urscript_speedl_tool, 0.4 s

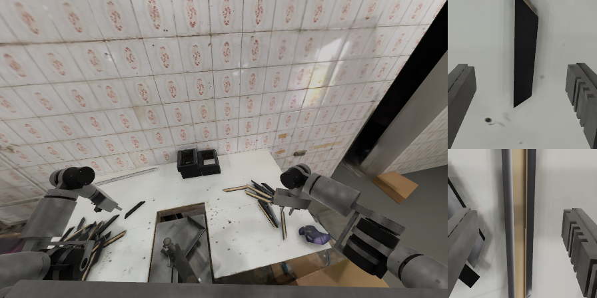R 297 752 388, -1 100 -7, 98 0 -19, 36. L -548 693 399, 11 98 18, -85 0 53, 39. Base. Camera 795, -2 64 77, 100 2 0

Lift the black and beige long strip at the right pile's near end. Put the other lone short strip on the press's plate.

speedl(in_tool([0.000, -0.001, 0.009, 0.00, 0.00, 0.00]), a=5) # right
rq_move(140) # right
speedl(in_tool([-0.001, 0.008, 0.030, -0.01, -0.01, -0.03]), a=5) # left
rq_move(129) # left
set_base([0.000, 0.000, 0.000])
